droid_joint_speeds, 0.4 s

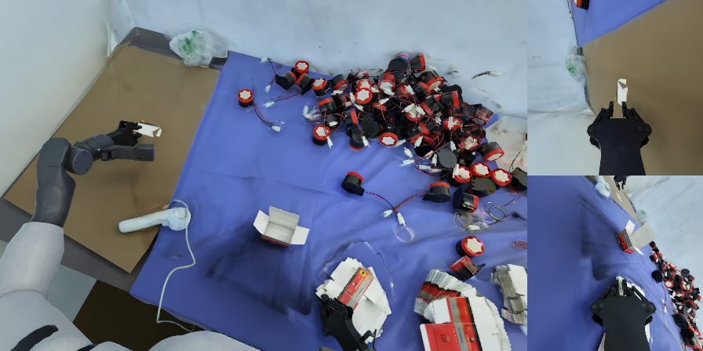R joints -52 21 1 -124 -43 -26 21, 243 -94 29, 64 68 -36, 66 -25 71, 8. L joints -1 51 -13 -73 41 -19 -37, 518 576 61, 81 3 -59, -59 -4 -81, 19. Camera 115 14 807, 45 16 -88, 34 -94 0

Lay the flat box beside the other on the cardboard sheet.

[-0.17, -0.06, 0.06, -0.13, -0.75, -0.26, -0.67, 1.00, 0.56, 0.00, -0.63, -0.74, -0.33, -0.04, -0.11, 0.72]
